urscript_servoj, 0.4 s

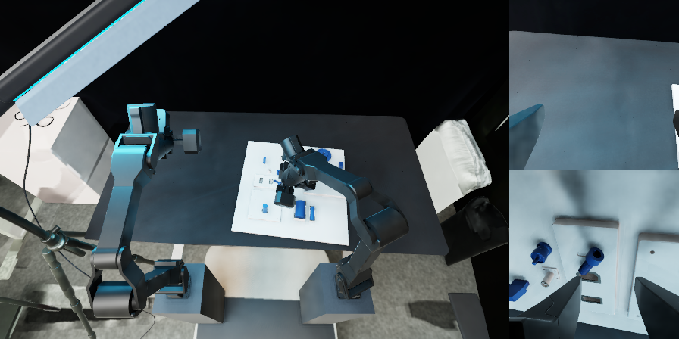R joints 25 97 60 -30 -10 126, 328 -64 53, 27 32 -91, -96 19 -22, 36. L joints 0 69 74 -44 0 0, 352 252 284, 78 0 -63, 0 -100 0, 86. Camera -134 4 867, 54 2 -84, 0 -100 -2
servoj([0.4317, 1.6940, 1.0456, -0.5297, -0.1738, 2.1994]) # right
rq_move(149) # right
servoj([0.0014, 1.2081, 1.2880, -0.7625, -0.0044, 0.0011]) # left
rq_move(1) # left

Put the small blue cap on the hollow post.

servoj([0.3922, 1.7018, 1.0328, -0.4879, -0.2172, 2.4996]) # right
rq_move(147) # right
